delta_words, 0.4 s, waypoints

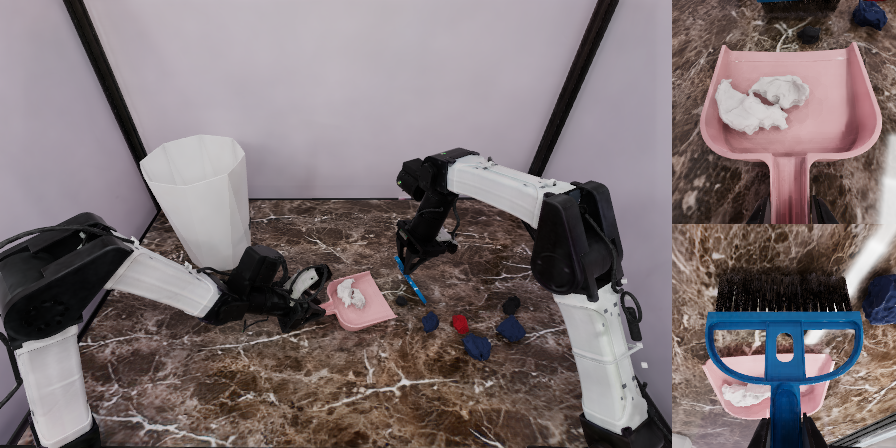R 146 569 517, -28 95 -14, 36 -3 -93, 17. L -47 634 456, 72 62 30, 38 1 -93, 23. Camera 676, -1 65 76, 100 1 0

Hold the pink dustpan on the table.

R left 2 down 4 away 3 tipaway 2 ccw 1 tipleft 1 close 15 L right 3 down 4 near 14 tipnear 3 tipleft 6 close 23
